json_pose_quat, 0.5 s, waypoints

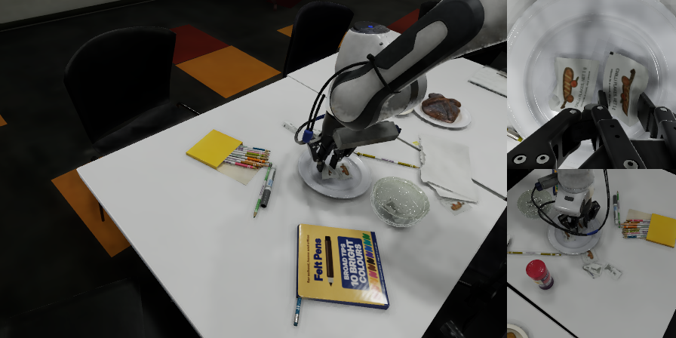R 604 -3 23, -2 0 -100, 35 94 0, 33. Camera 258 536 591, 54 -46 -70, -59 -80 8
{"arm": {"position": [0.604, -0.003, 0.023], "rotation": [0.008, -0.176, -0.984, -0.001], "gripper": 0.033}}

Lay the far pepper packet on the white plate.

{"arm": {"position": [0.614, 0.000, 0.019], "rotation": [0.004, -0.183, -0.983, -0.002], "gripper": 0.024}}
